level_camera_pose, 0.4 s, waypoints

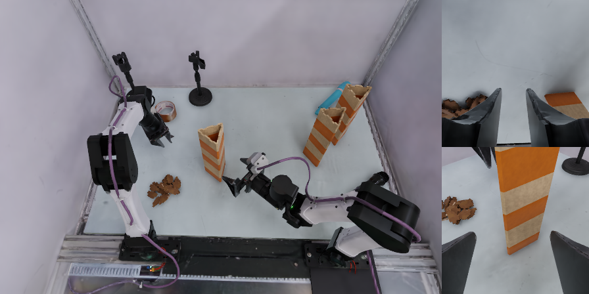R 10 798 418, -73 0 68, 68 0 73, 85. L -250 871 580, 14 97 21, 86 -23 46, 26. Camera 963, -4 85 53, 100 4 0
R503700354427500568568500573085 L438718395514597521586477546026

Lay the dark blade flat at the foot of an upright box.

R503704354427505568568499573086 L434720411502600499558499581047
